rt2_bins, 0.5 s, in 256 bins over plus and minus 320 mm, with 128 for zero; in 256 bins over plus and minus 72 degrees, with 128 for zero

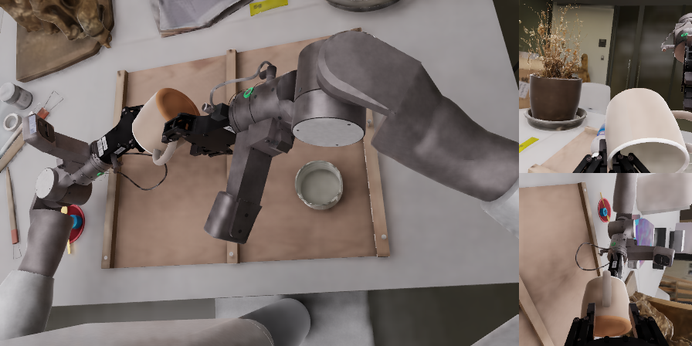R 319 2 240, 12 83 -54, 20 52 83, 40. L 412 86 168, 32 -91 25, -95 -30 14, 5. Camera 131 -218 706, 26 22 -94, -6 -97 -25

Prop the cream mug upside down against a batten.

0 129 139 120 127 128 128 111 128 128 128 128 128 128 255
